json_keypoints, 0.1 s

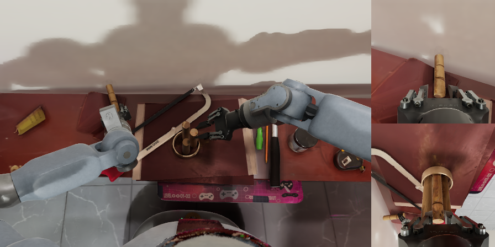R 367 -3 139, -7 70 -71, -99 -12 -2, 23. L 486 278 19, 65 28 -71, 39 -92 -1, 40. Camera 109 20 993, 32 1 -95, 4 -100 0
{"right": {"points": [375.4, -87.0, 224.5, 388.3, -0.5, 139.7, 346.1, -5.5, 138.9]}, "left": {"points": [407.5, 244.5, 103.3, 497.4, 250.2, 18.4, 474.0, 305.6, 18.7]}}

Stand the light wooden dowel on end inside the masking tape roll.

{"right": {"points": [375.4, -87.3, 220.0, 377.3, -2.0, 135.0, 357.4, -4.3, 134.6]}, "left": {"points": [407.7, 244.4, 103.1, 497.9, 249.5, 18.2, 473.8, 306.3, 18.6]}}
